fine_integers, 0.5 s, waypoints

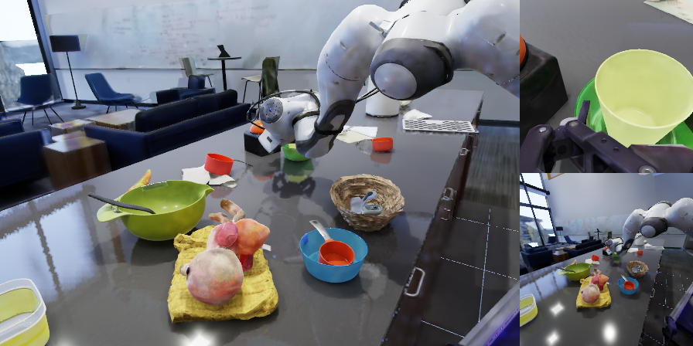R 811 -103 51, 47 -72 -51, -84 -55 0, 84. Camera -28 686 399, 75 -55 -37, -60 -80 -4
81074,-10317,5091,20951,-11322,11930,8400

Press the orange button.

80103,-7662,10038,21452,-12446,10872,8400
